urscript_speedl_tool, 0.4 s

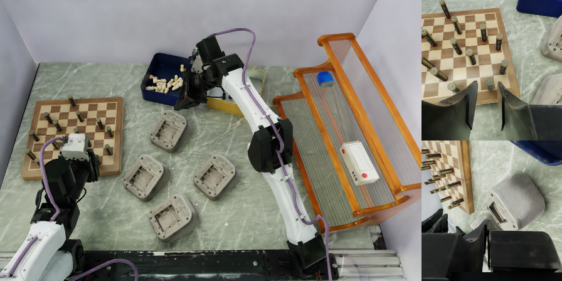R -61 845 632, -68 72 11, 73 67 12, 0. L -304 864 455, 4 30 95, 100 0 -4, 29. Camera 968, 4 86 51, 100 -5 0

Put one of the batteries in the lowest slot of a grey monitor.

speedl(in_tool([-0.001, 0.001, 0.001, 0.00, 0.00, 0.00]), a=5) # right
rq_move(255) # right
speedl(in_tool([-0.033, 0.008, 0.034, -0.04, -0.07, -0.01]), a=5) # left
rq_move(171) # left
